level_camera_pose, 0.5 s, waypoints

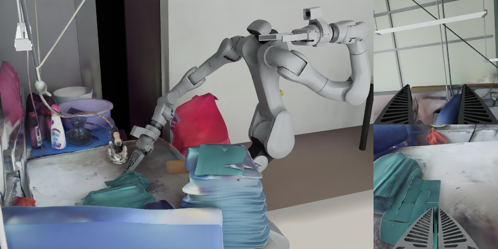R -280 905 1838, -50 75 -43, -53 13 84, 8. L 293 212 1440, -90 1 -43, -43 11 90, 119. Camera 956, 0 34 94, 100 0 0
R430726710450575457447513584008 L573553610410501457457511590119

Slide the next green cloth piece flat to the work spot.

R429731726449575458448512584000
